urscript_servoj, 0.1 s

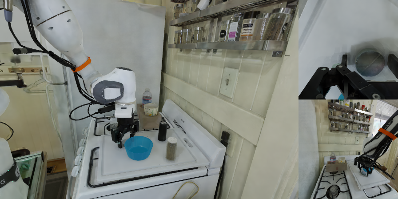R joints -8 2 12 -148 -2 150 75, 448 30 73, 0 0 -100, 95 32 0, 68. Camera 245 -545 504, 45 83 -33, 88 -47 4
servoj([-0.1438, 0.0419, 0.2078, -2.5803, -0.0325, 2.6262, 1.3176])
rq_move(56)

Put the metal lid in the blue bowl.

servoj([-0.1481, 0.0431, 0.2027, -2.5572, -0.0218, 2.5971, 1.2877])
